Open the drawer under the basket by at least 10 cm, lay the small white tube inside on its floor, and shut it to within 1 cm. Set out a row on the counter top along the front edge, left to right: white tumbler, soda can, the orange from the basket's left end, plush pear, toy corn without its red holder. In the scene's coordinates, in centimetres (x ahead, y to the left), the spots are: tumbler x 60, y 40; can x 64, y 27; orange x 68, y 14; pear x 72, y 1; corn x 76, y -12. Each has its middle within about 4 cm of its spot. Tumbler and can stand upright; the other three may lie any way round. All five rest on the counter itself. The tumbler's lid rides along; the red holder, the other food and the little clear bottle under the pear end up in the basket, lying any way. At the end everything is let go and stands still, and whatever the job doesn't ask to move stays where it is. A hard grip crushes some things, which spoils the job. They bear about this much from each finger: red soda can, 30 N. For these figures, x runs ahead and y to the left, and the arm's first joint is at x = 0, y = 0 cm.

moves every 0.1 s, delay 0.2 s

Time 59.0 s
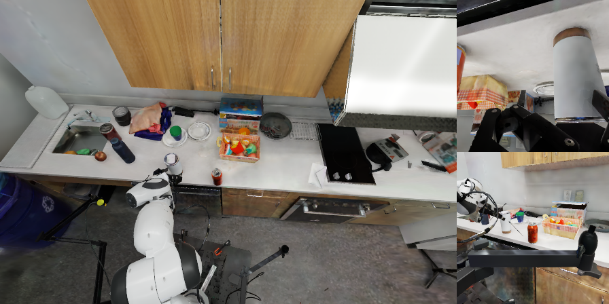C558 R428755375528567569408500538088e457649247

R548489478489499505500
R548489479492497505500
R535491481495497504500
R535490482496496503500
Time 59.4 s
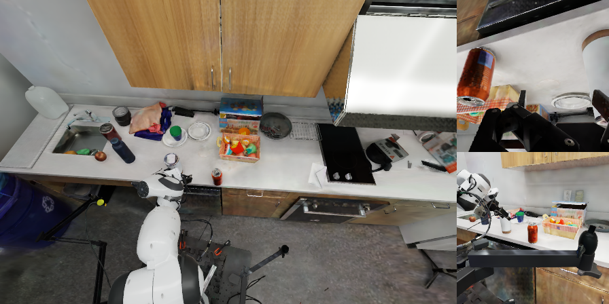C558 R443753371527578557409501542088e458646241

R536490482497494503500
R542489482497493503500
R536489485498495503500
R538489486499495503500
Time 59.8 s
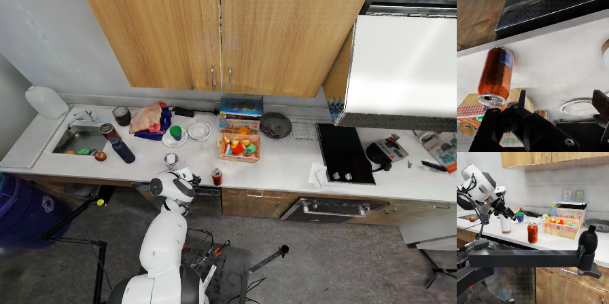C558 R454752368523582553408502538088e459645236

R538490487499494503500
R541491488498493503500
R535491490499494502500
R530493494500495501500
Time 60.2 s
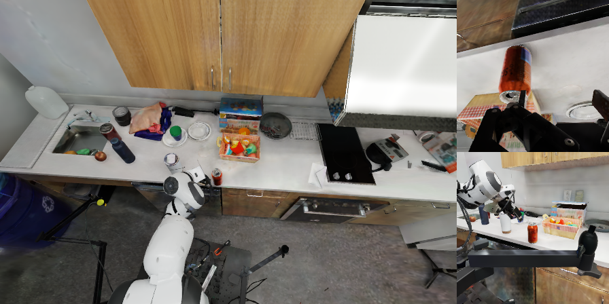C558 R466751366519584550406501534088e460644233

R523495497501496501500
R519497499501496502500
R517498501501497502500
R515499502501497502500
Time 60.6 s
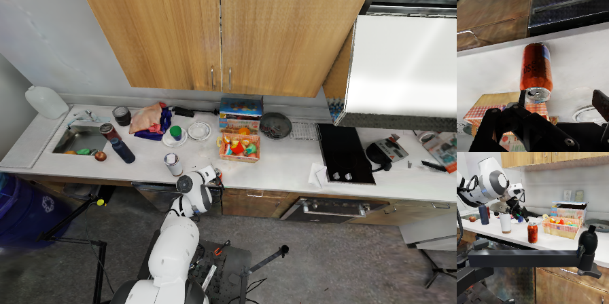C558 R476751364517586548405502530088e461644232

R512500503502498502500
R510500505502498502500
R509499505502498502500
R509499506502498502500
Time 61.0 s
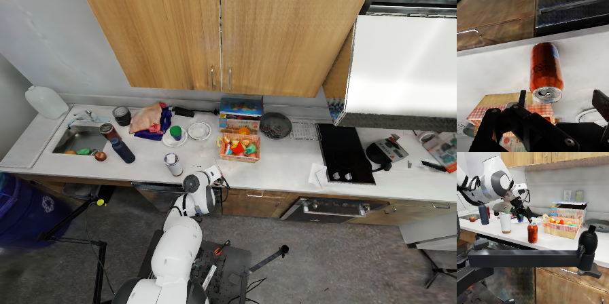C558 R480751364516587547404502528088e462644232

R510498507502498502500
R508497507502499502500
R505497508503499501500
R503496508503499501500
